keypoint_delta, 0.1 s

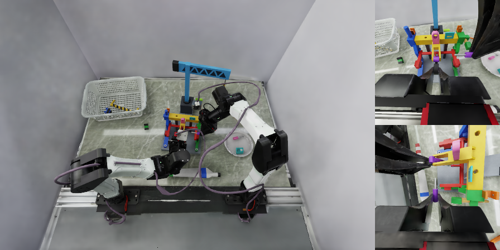R 84 781 418, -72 67 -15, 14 36 92, 14. L -16 805 392, 15 21 97, 99 3 -16, 14. Camera 952, 2 86 50, 100 -2 0

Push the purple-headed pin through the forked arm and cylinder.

R500500500501504512497495487 L501494499487494504514496500
